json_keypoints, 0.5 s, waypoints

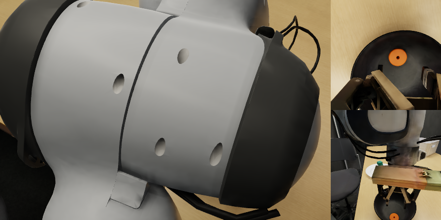R 342 -228 86, -11 -2 -99, -46 89 4, 61. Camera -187 2 856, 63 -13 -77, -20 -98 0
{"arm": {"points": [355.8, -226.4, 205.5, 361.0, -264.0, 84.7, 323.6, -192.7, 87.7]}}

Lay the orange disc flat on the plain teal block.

{"arm": {"points": [349.6, -222.5, 144.3, 361.2, -261.8, 24.6, 320.8, -192.1, 24.9]}}
